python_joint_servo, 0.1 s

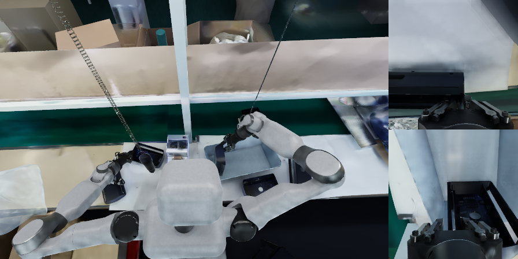R joints -94 -36 51 104 -116 8 58, 407 -196 143, -2 50 -86, -100 -2 1, 32. L joints 139 -8 -79 -117 103 -10 2, 472 343 32, 76 -28 -59, 34 94 0, 5. Camera -91 -48 1183, 52 0 -85, -4 -100 -2
right.servo_j([-1.646, -0.620, 0.895, 1.817, -2.030, 0.133, 1.016])
right.gripper.move(0.032)
left.servo_j([2.425, -0.137, -1.386, -2.045, 1.806, -0.182, 0.034])
left.gripper.move(0.005)

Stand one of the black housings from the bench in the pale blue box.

right.servo_j([-1.610, -0.595, 0.874, 1.796, -2.049, 0.124, 1.062])
left.servo_j([2.394, -0.182, -1.445, -2.065, 1.791, -0.263, -0.015])
left.gripper.move(0.000)
